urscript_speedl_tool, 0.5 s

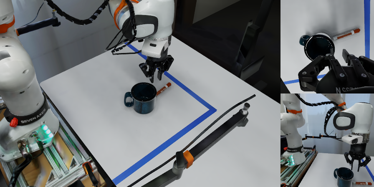R 61 668 708, 0 100 1, 91 0 42, 31. Camera 804, 0 73 68, 100 0 0

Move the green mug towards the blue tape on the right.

speedl(in_tool([0.001, 0.001, 0.000, 0.00, 0.00, 0.00]), a=5)
rq_move(163)
